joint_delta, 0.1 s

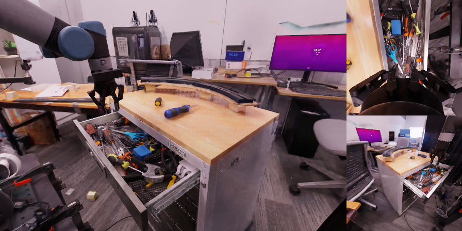R joints -177 -94 126 -125 -90 96, 409 152 42, 6 0 -100, -100 6 -6, 35. Camera 201 -495 295, 58 71 -41, 77 -64 -1

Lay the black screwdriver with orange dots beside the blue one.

R524531570395491593500
